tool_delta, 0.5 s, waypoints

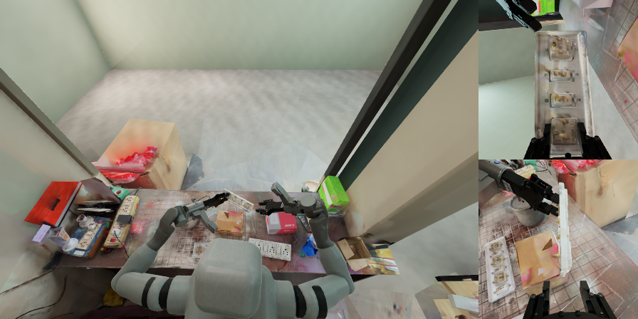R 100 910 444, -81 53 24, 40 20 90, 39. L -78 915 506, 82 28 51, -27 96 -10, 34. Camera 1102, -1 76 65, 100 1 0

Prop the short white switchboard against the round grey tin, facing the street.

R498502560501501499498 L500500500500500500488
